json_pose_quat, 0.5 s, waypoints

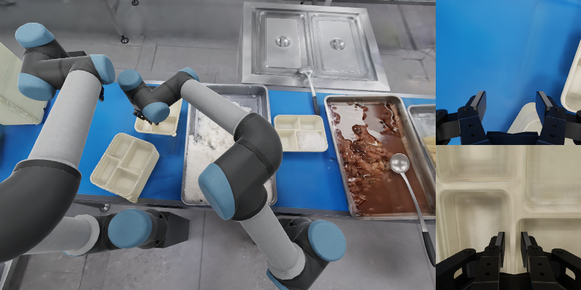R 447 345 87, 0 0 -100, -5 -100 0, 17. L 453 540 242, 0 0 -100, 18 -98 0, 53. Camera 6 37 944, 37 1 -93, 6 -100 1
{"right": {"position": [0.447, 0.345, 0.087], "rotation": [0.002, 1.000, -0.025, -0.002], "gripper": 0.017}, "left": {"position": [0.453, 0.540, 0.242], "rotation": [0.000, 0.996, 0.089, 0.001], "gripper": 0.053}}

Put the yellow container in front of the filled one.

{"right": {"position": [0.449, 0.345, 0.101], "rotation": [0.001, 1.000, -0.025, -0.001], "gripper": 0.000}}
